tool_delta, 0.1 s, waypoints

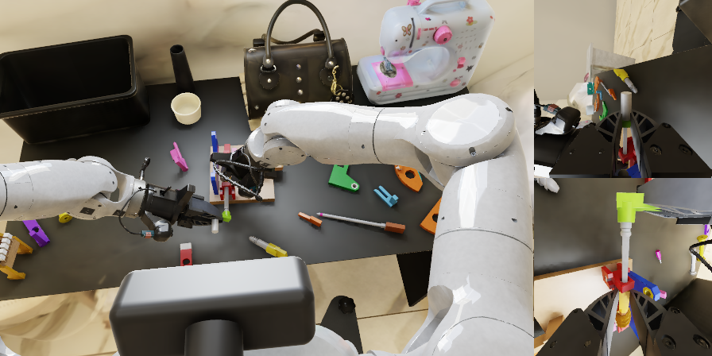R -89 795 477, -49 86 13, -87 -49 -1, 14. L -104 780 367, 87 50 -1, -49 86 -14, 14. Camera 856, 0 86 51, 100 0 0

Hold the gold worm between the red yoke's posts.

R500499500499501499486 L470500500500500500486
